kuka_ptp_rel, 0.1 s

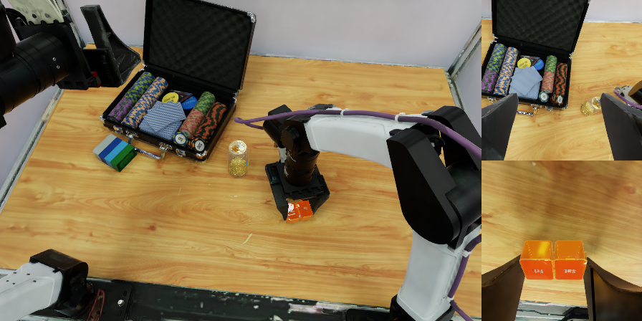R joints 38 111 71 -51 0 20, 232 -113 20, -1 -2 -100, 31 -95 1, 56. L joints -14 52 70 -34 0 -14, 286 223 371, 93 -24 -27, -18 -96 23, 87. Camera -110 -17 719, 55 5 -84, 10 -99 0

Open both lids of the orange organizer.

R: PTP_REL {A1 0.85, A2 0.01, A3 -0.07, A4 -0.03, A5 -0.09, A6 5.13}
R: GRIP(39.6)
L: PTP_REL {A1 -2.85, A2 -1.34, A3 -2.48, A4 0.89, A5 -2.23, A6 -0.11}
